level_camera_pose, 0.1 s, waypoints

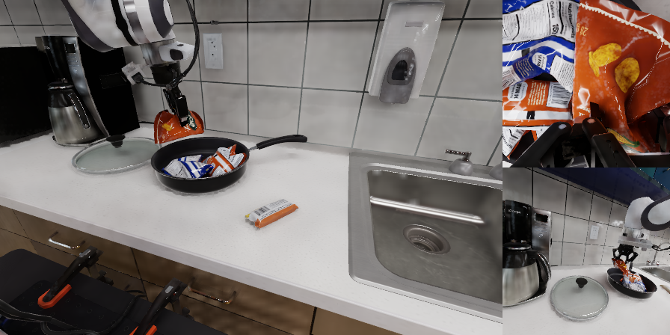R -201 222 693, 12 99 9, -51 -2 86, 42. Camera 361, 0 47 88, 100 0 0
R450556423512599509449498586042

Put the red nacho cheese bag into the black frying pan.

R454556424512599506453500588042
